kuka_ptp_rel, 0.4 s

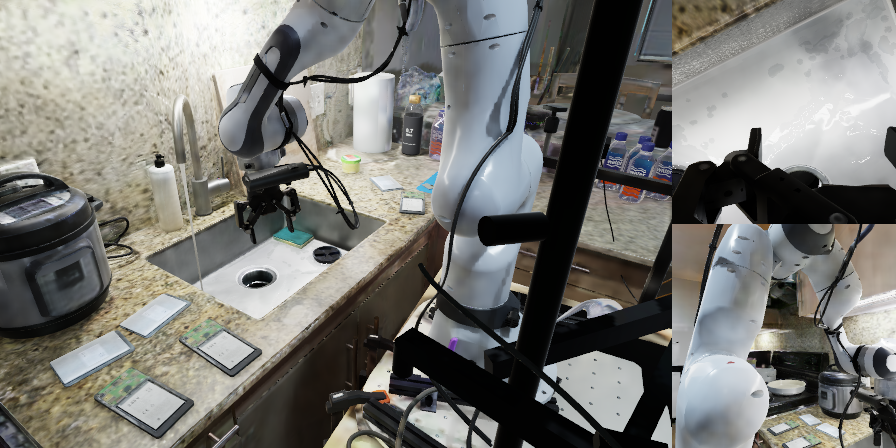R joints -7 12 -3 -134 1 137 23, 467 -76 67, -16 4 -99, 53 85 -5, 89. Camera -89 639 577, 42 -78 -47, -88 -48 0

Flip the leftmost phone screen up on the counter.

PTP_REL {A1 16.05, A2 0.54, A3 1.86, A4 -1.42, A5 -1.14, A6 4.71, A7 8.63}
